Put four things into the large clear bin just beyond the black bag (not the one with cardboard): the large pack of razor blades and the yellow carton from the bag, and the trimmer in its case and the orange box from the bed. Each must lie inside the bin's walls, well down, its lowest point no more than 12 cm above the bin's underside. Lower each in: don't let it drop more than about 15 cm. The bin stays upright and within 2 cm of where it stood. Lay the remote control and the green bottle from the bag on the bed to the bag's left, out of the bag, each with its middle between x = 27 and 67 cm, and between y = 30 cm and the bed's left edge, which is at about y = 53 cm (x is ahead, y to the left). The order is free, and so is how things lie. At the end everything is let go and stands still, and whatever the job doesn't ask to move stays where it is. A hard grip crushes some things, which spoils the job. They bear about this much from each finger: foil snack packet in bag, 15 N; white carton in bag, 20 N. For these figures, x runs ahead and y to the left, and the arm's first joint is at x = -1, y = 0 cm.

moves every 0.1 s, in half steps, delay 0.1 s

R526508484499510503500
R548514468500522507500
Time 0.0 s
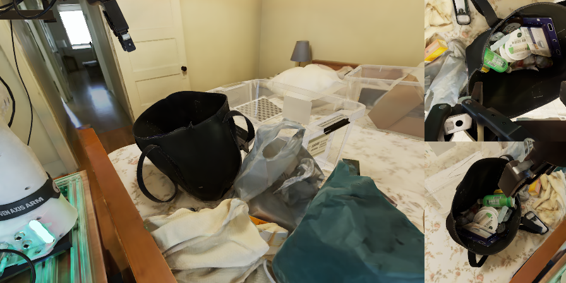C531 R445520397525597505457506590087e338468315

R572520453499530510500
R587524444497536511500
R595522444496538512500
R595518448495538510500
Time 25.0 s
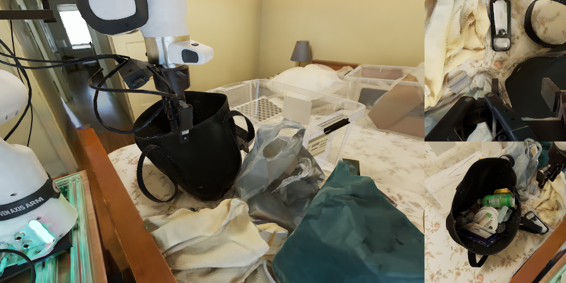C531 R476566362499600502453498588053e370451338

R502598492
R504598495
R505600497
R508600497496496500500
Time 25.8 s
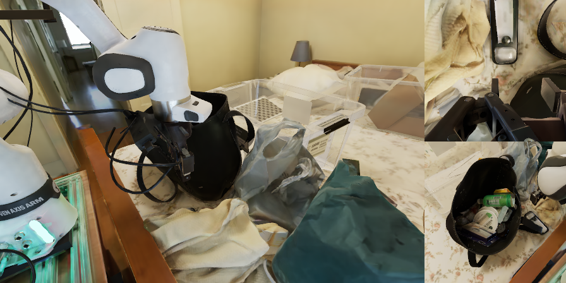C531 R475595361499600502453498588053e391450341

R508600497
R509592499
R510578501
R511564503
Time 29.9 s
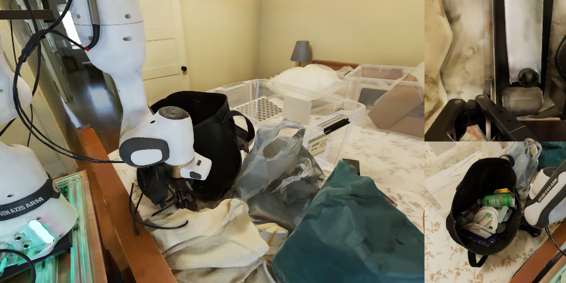C531 R470635370495599509451489587068e436469344

R502508499
R502504499
hold
hold
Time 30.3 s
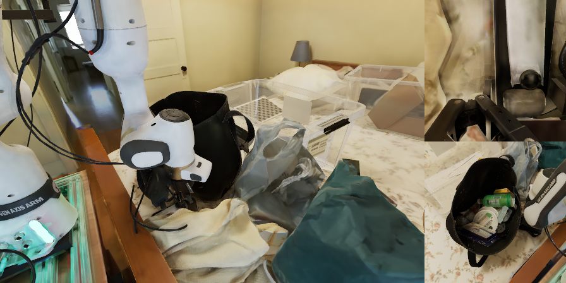C531 R470636370494599509451489587068e438470344

hold
R500500500500498500460
R500500500500498500460
R500500500500500500460
R500500500500500500460
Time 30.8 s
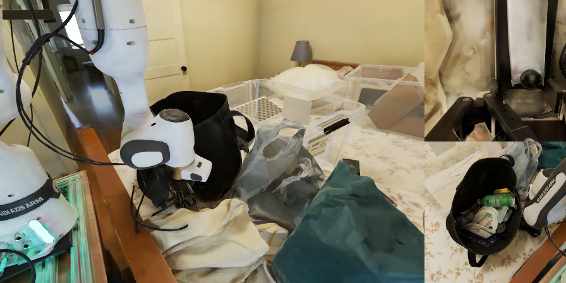C531 R471636370495599509450489586053e438470344

R500500500500500500460
R500500500500500500460
R499500498500500500460
hold
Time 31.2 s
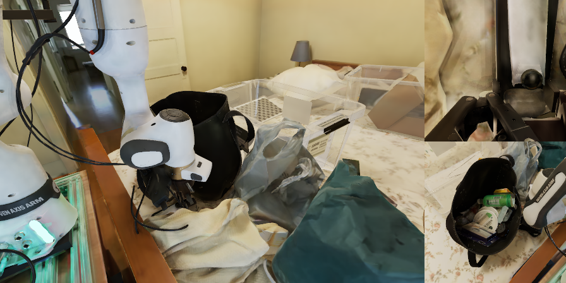C531 R471636370495599509450489586051e438470344

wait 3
R498488489497492507490
R499476479494484513490
R498460466490472522490
R498442452487464529490
R500414451488466526490
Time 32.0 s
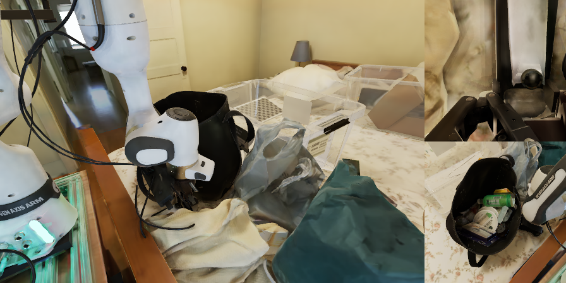C531 R470635368488599506444488582051e436468344

R501392452489472521490
R498360463491482515490
R493336469491488512490
R489318479491504505490
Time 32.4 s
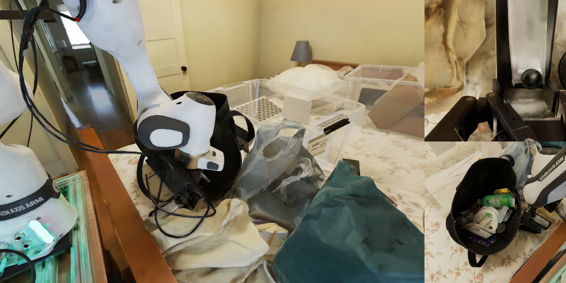C531 R472623363477597500435485574051e427462342

R487358482494506501490
R482356483492516498490
R477352481491526496490
R475338482490536495490
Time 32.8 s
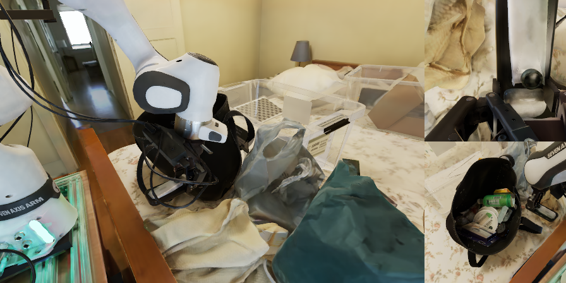C531 R473602363477597499437486576051e408453342

R476322484490544492490
R476314484489548490490
R476362484489536493490
R482364485489538493490
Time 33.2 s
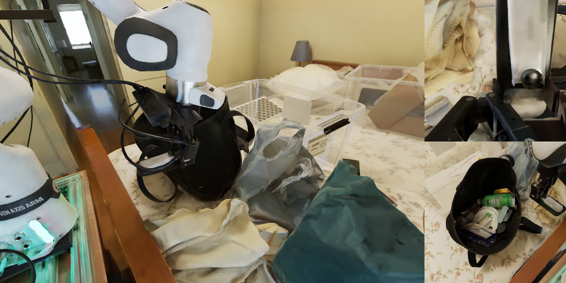C531 R473580363481598501451489587051e388450343

R484362489489544493490
R499354503491552494490
R516346514492558491490
R537362533492562491490
